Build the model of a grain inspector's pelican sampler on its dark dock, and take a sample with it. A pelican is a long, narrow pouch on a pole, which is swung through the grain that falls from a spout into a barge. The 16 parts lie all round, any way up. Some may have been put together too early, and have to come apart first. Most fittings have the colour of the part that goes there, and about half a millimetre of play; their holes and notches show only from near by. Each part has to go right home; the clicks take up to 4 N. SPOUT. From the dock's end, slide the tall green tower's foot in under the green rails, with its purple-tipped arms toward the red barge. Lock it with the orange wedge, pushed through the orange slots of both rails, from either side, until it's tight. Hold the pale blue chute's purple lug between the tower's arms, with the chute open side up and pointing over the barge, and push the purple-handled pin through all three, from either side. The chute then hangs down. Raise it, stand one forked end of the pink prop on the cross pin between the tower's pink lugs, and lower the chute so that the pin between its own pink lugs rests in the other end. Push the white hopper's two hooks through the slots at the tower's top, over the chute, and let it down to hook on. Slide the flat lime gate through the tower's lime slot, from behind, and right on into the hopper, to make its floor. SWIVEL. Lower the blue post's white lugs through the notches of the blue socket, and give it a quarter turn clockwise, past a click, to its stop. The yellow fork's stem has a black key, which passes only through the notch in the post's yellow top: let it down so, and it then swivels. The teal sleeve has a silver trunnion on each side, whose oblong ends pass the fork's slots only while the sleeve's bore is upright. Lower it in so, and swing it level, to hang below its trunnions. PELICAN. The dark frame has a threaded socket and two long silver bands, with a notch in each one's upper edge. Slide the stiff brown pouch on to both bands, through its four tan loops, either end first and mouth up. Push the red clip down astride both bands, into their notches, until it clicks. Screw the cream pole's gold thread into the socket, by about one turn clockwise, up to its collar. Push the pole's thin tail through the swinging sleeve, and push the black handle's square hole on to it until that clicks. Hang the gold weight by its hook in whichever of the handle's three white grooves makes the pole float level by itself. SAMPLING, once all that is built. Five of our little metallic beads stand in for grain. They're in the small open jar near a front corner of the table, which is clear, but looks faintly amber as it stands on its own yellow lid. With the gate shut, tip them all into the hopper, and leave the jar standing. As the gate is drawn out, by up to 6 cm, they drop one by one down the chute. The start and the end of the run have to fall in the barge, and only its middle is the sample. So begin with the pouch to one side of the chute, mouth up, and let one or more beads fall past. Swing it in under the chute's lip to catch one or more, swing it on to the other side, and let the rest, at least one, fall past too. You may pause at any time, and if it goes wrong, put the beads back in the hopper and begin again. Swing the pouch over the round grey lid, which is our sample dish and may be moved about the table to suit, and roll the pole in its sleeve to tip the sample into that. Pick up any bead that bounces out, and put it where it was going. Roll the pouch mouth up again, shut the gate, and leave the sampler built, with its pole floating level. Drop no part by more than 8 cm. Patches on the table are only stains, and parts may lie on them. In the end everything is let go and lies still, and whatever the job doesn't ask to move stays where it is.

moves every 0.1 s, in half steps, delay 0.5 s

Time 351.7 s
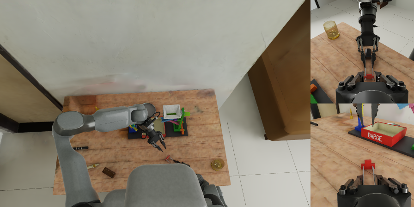C564 R528817304439552560570500572029e589741175 L518792314551572452430502429025e413692315

L498516500
L500514500
L500514500
L500514500
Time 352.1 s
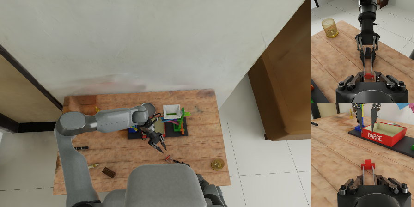C564 R528817304439552560570500572029e589741175 L518795314550571452430501429025e414694315

L500514500
L500512500
L500512500
L500512502
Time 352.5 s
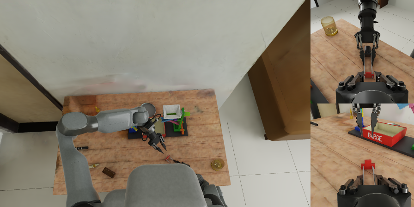C564 R528817304439552560570500572029e589741175 L518797313550571451430501428025e415696315

L500512500
L500512500
L500512500
L500512500
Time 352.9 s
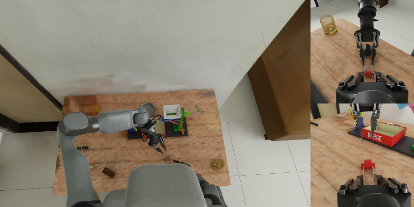C564 R528817304439552560570500572029e589741175 L518800313550571451430501428025e415697316

L500512500
L500508500
hold
hold
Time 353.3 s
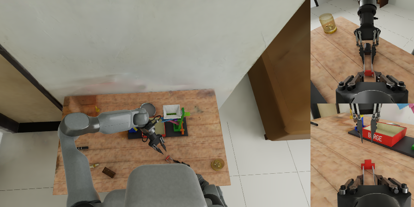C564 R528817304439552560570500572029e589741175 L518802313550571451430501428025e416698316

hold
L502510498
L505518495
L507520493
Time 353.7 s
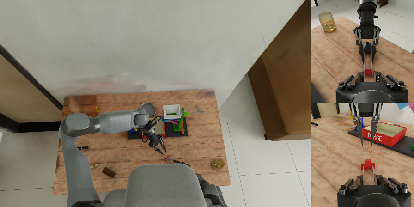C564 R528817304439552560570500572029e589741175 L518803313550571451430500428025e416699316

L507518495
L505516497
L503516494
L503512496e514498504
L505510495e513496506
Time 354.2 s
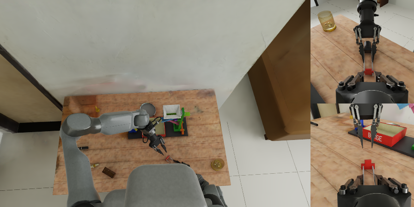C564 R528817304439552560570500572029e589741175 L519805313550571451430501428025e417700316

L505508497
L505506497
L505508497
L505508497
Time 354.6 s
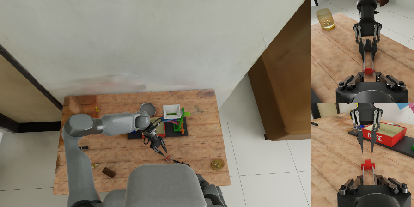C564 R528817304439552560570500572029e589741175 L520808311551571451430501428025e418702316

L505508497
L505508497
L503510494
L501506496
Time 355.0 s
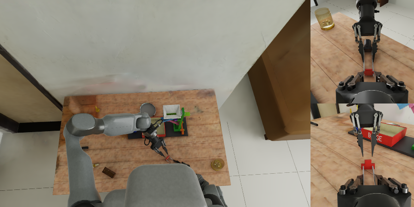C564 R528817304439552560570500572029e589741175 L521810311551571451430501429025e420702317

L503506496e510496503
L505506497e512496504
L505506497
L504506499
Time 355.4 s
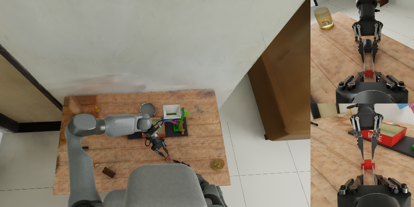C564 R528817304439552560570500572029e589741175 L522811310551571451430501429025e421703317

L502504498
hold
hold
hold
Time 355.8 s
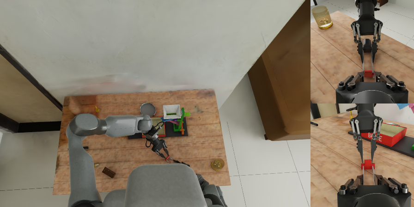C564 R528817304439552560570500572029e589741175 L523813309550571451430501429025e422703317

L500500500498500500475
L502500500498500502475
L502500500498500502484
L502500498500500500484
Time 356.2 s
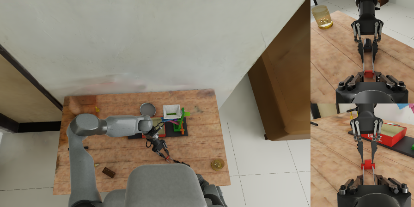C564 R528817304439552560570500572029e589741175 L523813308550571451430501429025e423703318

L500500500500500500484
hold
hold
hold
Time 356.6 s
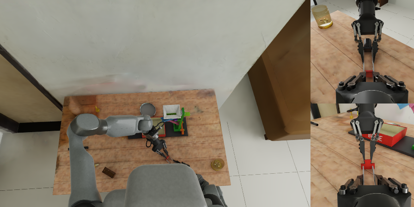C564 R528817304438552559570500572029e589741175 L523814308550571451430500429017e423704318

hold
L500494500
L500490500
L500486500
L502484498
L502480498
R502504498 L502476498
R502506498 L505474497
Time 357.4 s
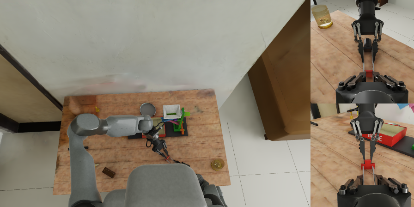C564 R528817304438552560570500572029e589741175 L523813308550571451430500429017e423703318

R505510497 L505472497
L500486500
L500494502
hold
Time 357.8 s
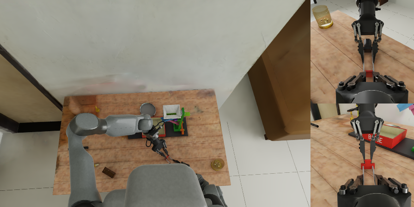C564 R528816304438551560570500572029e589741175 L523812309549572451430499428017e423702318

hold
hold
hold
hold
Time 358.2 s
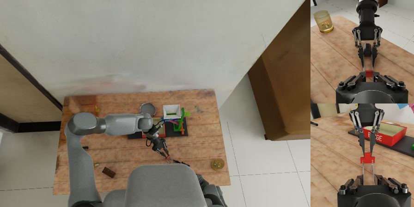C564 R528817304439552559570501572029e589741175 L523808308550571451430500429017e422700318

hold
hold
hold
R500500500500500500514
R500498500500500500512
R500498500500500500510
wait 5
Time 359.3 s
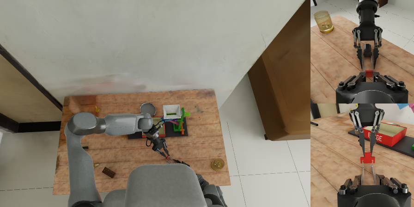C564 R528817304438552560570500572038e589741175 L523808308550571451430500429017e422700318

R509494491 L491500505
R516488484 L485500508500498500490
R519486480 L481500509
R515488482 L481502506500498500490
R512484484 L483502504
R510480483 L483502504
R512476484 L485502504500500500490
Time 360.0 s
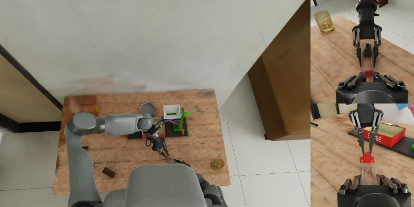C564 R529816303439552560570500571039e590740174 L523808309550571451430500428017e421700317

R512476484500498498500 L483502504
R512476484 L483502504500498500490
R508482487 L486502502
R498492484503486494500 L481502506
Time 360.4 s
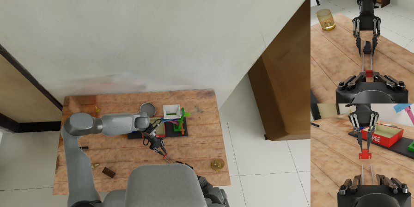C564 R532813300439552560570500571039e590735171 L520807310551571452432500427017e418699317

R489496480504476488500 L475502509500500500490
R488498484504476488500 L474504511
R486500484506474489500 L472504510500498500490
R486506482506472487500 L472502510500496500490
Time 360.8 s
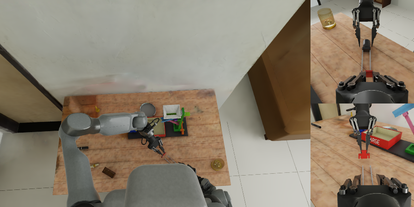C564 R535808298439552560570499572039e592730169 L517807312552571452433500426017e416699316

R490504486506476489500 L473502508e490486497
R488502486506476489500 L475502507e494486497
R488504482506472487500 L473502506500498500490
R488502484506474489500 L473504508
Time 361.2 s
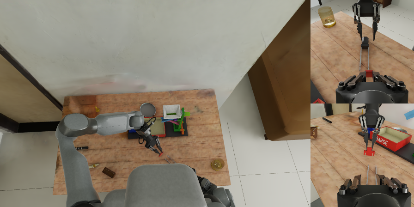C564 R533807294435555552559493581039e597728171 L513807313553570453433500426017e413698315

R492500485505476491500 L471504508
R491500481508472489500 L473502506500500502490
R494500483506474489500 L473502508500498502490
R496500483505476491500 L473502508
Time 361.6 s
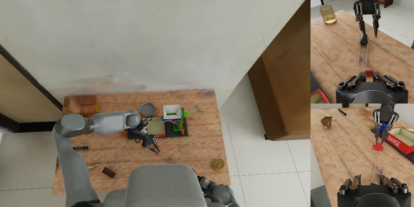C564 R532809291432559543543485589039e603727176 L508807315554570454435500424017e411696314

R498498482508472489500 L471502508500498500490
R500498484505476491500 L473504508
R502498486505474491500 L471504506500498500490
R504500482508472489500 L471502506500498500490
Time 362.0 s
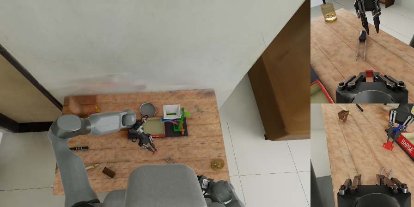C564 R530809287430563533525479594039e610726181 L503807317555570454436500423017e408696312

R504498484508474489500 L471502506e491490495
R504498482505474491500 L473502504500498500490
R507498481505472491500 L471504506
R510500485505476491500 L473504504500496500490
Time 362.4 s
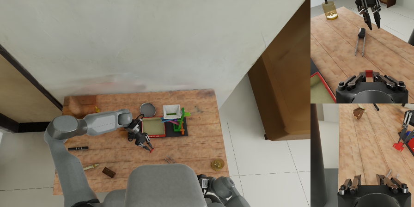C564 R530809284429567523507475596039e615724186 L499807318556570455437500422017e404695311

R510498485507474491500 L473502504
R512498484507470491500 L469502504
R512500487505474491500 L471502502500498502490
R514500488505476491500 L471504504
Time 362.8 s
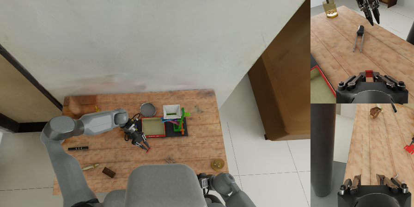C564 R530809280430571513488471595039e621722192 L493807319557570456439500421017e402694309

R516500486505472491500 L469502502500498500490
R516500488505474491500 L472502500
R519500491505474491500 L469502502498498500490
R520500487505470491500 L471502502
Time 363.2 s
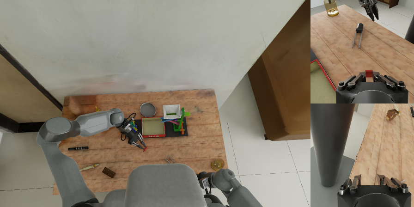C564 R533809276433574504469468590039e625720198 L488807321558570457440500420017e398694307

R519500491505474493500 L471504504500498502490
R521500493505474493500 L471504502500498502490
R525502491503472490500 L470502500500498500490
R525502495503474490500 L472502498
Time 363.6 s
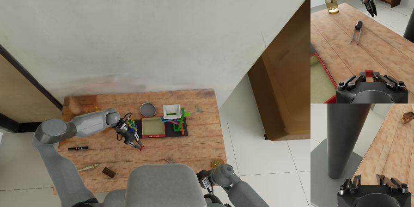C564 R535809273438578495452468582039e629717204 L483807321558570458442500419017e395693305

R525502495503474490500 L472502500500498500490
R527504496503470490500 L470502500
R525504497503474492500 L470504500500498502490e478508481
R528504500503474490500 L472504500e476508481
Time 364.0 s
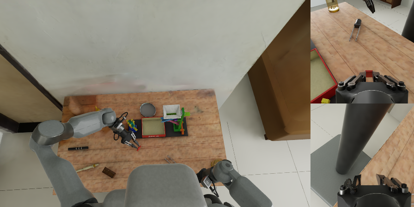C564 R539808271444581486436468570039e633715211 L478807322559569459443500418017e393693303

R531504498503472490500 L474502498500496500490
R528502500503474490500 L474502498
R530502504503474490500e512446578 L472502496
R532502504503470490500e509432596 L470502496500498500490
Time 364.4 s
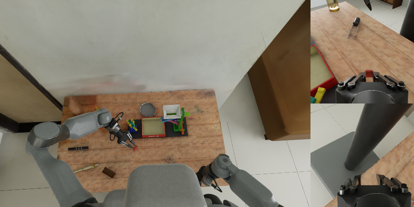C564 R543808269452585478423470556039e636711221 L473807322560569460444500417017e389693301

R532504500501472490500 L472504498
R530504502499472490500 L472502496
R529504506501470490500 L470502496500500500490
R531504506501472490500 L470502498e479510479
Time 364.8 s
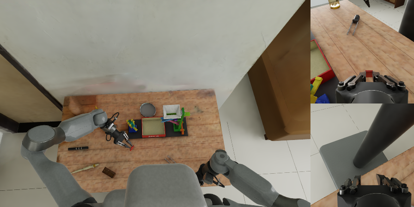C564 R547809269460588473413473541039e638705232 L468807322561569461446500416017e386694297

R525504507501472492500e475440592 L470504496500498502490e479512477
R526504514501470490500e468436601 L474502496500496500490
R530502514502472488500 L475502495
R524502517501472490500 L475502493
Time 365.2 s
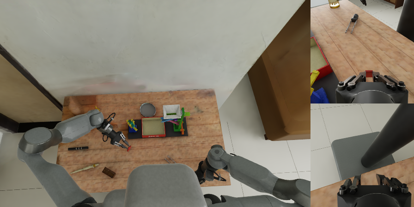C564 R552809270471590468405478523039e639693249 L463807322562569462447500415017e383694295

R520502517501470490500 L471504492500498500490
R518504519501474492500 L471504494
R511504520501474492500e451464576 L471502494
R511504524501470490500e440460585 L471500492500498500490
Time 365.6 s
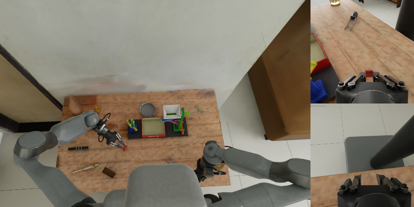C564 R557809272482592464402483504039e634683265 L457807322562569464449500414017e379695290

R513502522501472490500 L471502494e483508477
R505502525501472492500 L473504492e485512478
R498502528501470492500e432472571 L476502495500498500490
R494500527503472492500e428468569 L475504495
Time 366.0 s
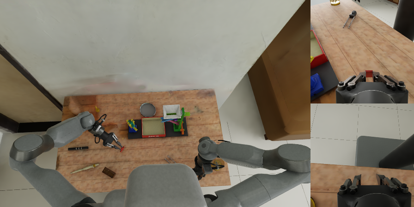C564 R560810275494593463402488486039e628678278 L453807320563569464451500413017e377695287

R493498525503476492500 L478506495
R487496522501478494500 L482506496
R483494524501478496500 L483508494498498502490
R483494522503478496500e428468543 L481510491
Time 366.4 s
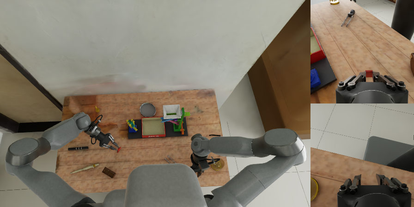C564 R561810280506593464406493468039e618672291 L447807319564569466452501412017e374696284

R481492518503482496500e426460536 L487510492
R485488518503484496500 L493508495
R480486515502488498500 L495508495
R476486515502488500500e443468517 L495510495e497512495
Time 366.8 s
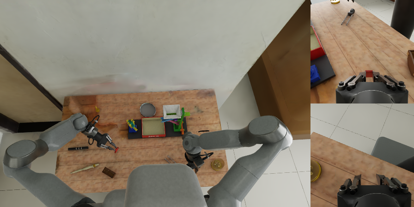C564 R558809284515593467412497452039e606668302 L444807319564569467453501412017e373696282

R478488515502488498500e437464518 L497510495e497512495
R487488518505488497500 L496508497
R486490514502490498500 L496506499
R486490512502492500500e453472506 L496508497
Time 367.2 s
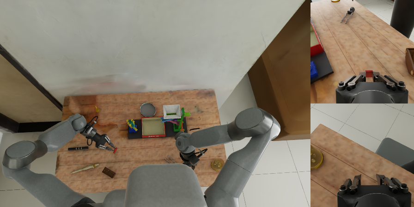C564 R554808287520593469418499443039e595663308 L442808319564569467454500411017e372696281

R485496510502494500500e447470507 L496508497
R492498513502494498500 L498506498
R491500509502494498500 L498506498
R489502507e467488506 L498506498
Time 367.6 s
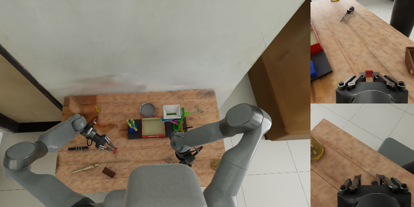C564 R550805289522593472423499437039e585659311 L442809318564569467454500411017e372698280

R489502505502496500500e465488505 L498506498
R493500505 L500506498
R495500509502496500500 L500506498
R493500507 L498504498
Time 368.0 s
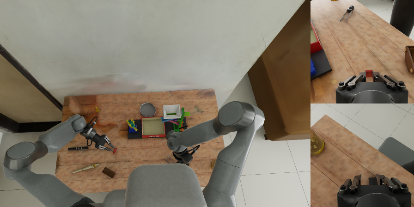C564 R547805290523594473425499434039e578655312 L441810318564569467454500411017e372698280

R491502507500496500500e479496503 L498504498
R489502505e477496505 L498504498
R491502507 L498504498
R491502505502496500500 L500504500
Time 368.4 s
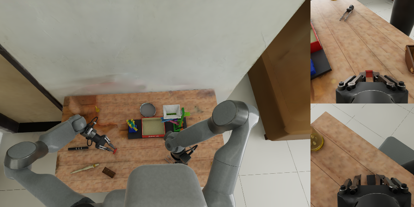C564 R545805290523594475427500432039e573654313 L442811318564569466454500411017e372698281

R491502505 L500504500
R492502503 L500504500
R492502503500496500500
R495500503
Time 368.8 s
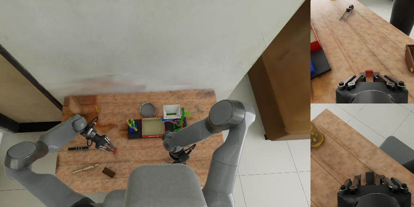C564 R543805291523594475428500430039e570653314 L441811318564569466454500411017e372698281

hold
hold
hold
L500506498
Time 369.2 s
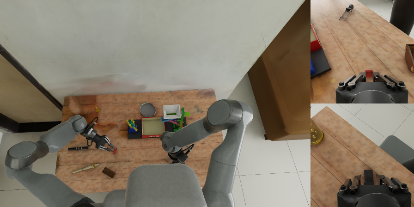C564 R541805292524594476430500429039e569654314 L441812318564569466454500411017e372699281

L500510498502500502490
L498510498
L500508498
L500508498
L500506500
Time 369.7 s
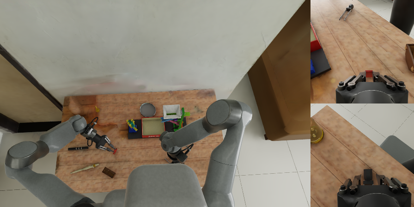C564 R540805292524594476430499428039e568654314 L441812318564569466454500411017e373699281

L500500500
hold
L500498500
L498496500
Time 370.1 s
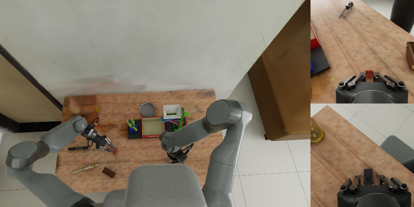C564 R540805292524594476430500428039e568654314 L442814318563570467453500411017e373699281

hold
hold
L500498500500500500514
L500498502500500500508
L498498502500500500506
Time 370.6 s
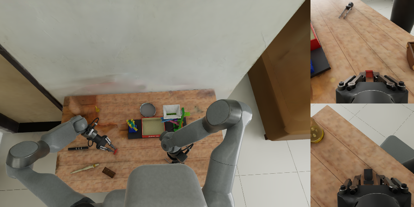C564 R540805292524594476430500428039e568654314 L442814318563570467453500412017e373699282

hold
hold
hold
hold
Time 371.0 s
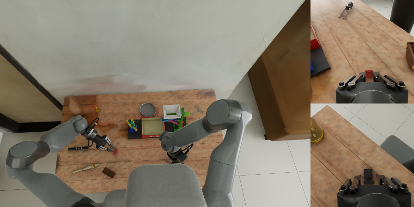C564 R540805292524594476430500428039e568654314 L442813318563570467453500412021e373699282

hold
R502520498
R503536496
R505538491
R507532491
R505526493
R505516495e511522508
R505512495e515520506
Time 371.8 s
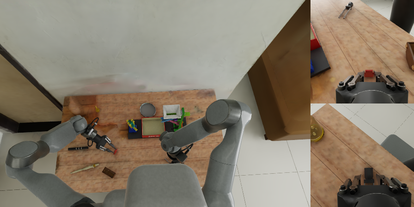C564 R540808292523594477431500428039e568655315 L441813318563570467453500412025e373699282

R503512494
R503512494
R503512496
R505512497
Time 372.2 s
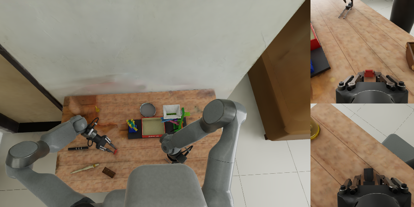C564 R541813291524594477431500428039e567661318 L441813318563570467453500412025e373699282

R505512495
R505512495
R505508497
R504504499
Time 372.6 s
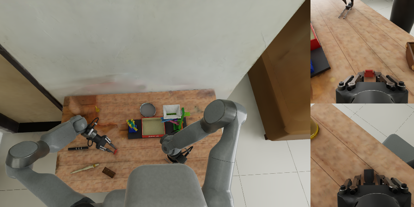C564 R541815291524594477431500428039e569664319 L441813318563570467453500412025e373699282

hold
hold
hold
hold
